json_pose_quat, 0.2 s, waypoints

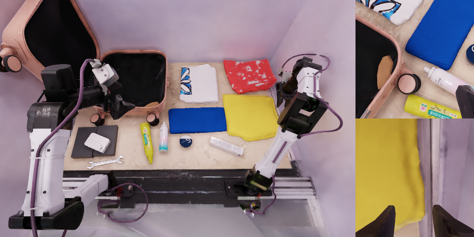R 395 -530 88, 12 -11 -99, -7 -99 10, 33. L 251 187 362, 55 -76 -36, -83 -55 -11, 90. Camera -111 11 858, 48 0 -88, 0 -100 0
{"right": {"position": [0.395, -0.530, 0.088], "rotation": [0.054, 0.996, -0.031, 0.064], "gripper": 0.033}, "left": {"position": [0.251, 0.187, 0.362], "rotation": [0.229, 0.711, -0.416, 0.519], "gripper": 0.090}}

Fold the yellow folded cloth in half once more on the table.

{"right": {"position": [0.384, -0.536, 0.047], "rotation": [0.076, 0.997, -0.009, -0.011], "gripper": 0.032}}
